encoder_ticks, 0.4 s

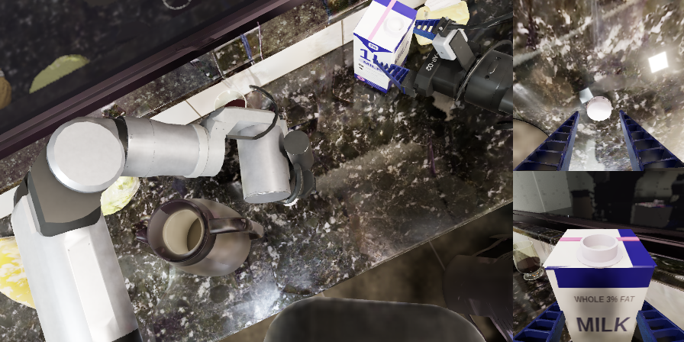R joints -72 -44 99 -47 -38 -47 -43, 572 -63 135, 48 86 -17, 87 -49 0, 75. L joints 79 173 65 -105 91 47 6, 316 119 25, 1 0 -100, 8 -100 0, 54. Camera 168 -10 984, 19 19 -96, 6 -98 -18
1228,1551,3173,1509,1612,1515,1553,75,2942,4021,2786,853,3086,2586,2120,54

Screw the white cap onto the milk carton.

1228,1551,3173,1509,1612,1515,1553,65,2976,4019,2810,864,3065,2600,2116,24
